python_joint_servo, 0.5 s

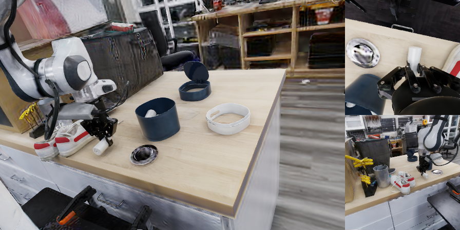R joints 14 15 9 -149 -6 163 18, 389 179 30, -3 0 -100, -17 98 1, 23. Camera -24 -415 431, 72 52 -47, 48 -85 -21
arm.servo_j([0.241, 0.264, 0.158, -2.607, -0.113, 2.842, 0.310])
arm.gripper.move(0.023)

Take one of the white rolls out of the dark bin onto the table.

arm.servo_j([0.267, 0.290, 0.128, -2.613, -0.151, 2.900, 0.337])
arm.gripper.move(0.000)
